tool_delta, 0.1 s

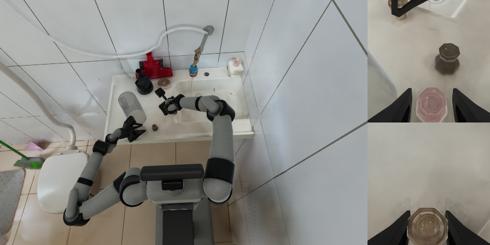R -136 1003 637, -39 82 42, 73 0 68, 34. L -253 993 493, 75 48 47, 53 1 -85, 39. Camera 1028, -2 88 47, 100 2 0

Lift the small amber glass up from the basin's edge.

R498500500499500500466 L500500500500500500502
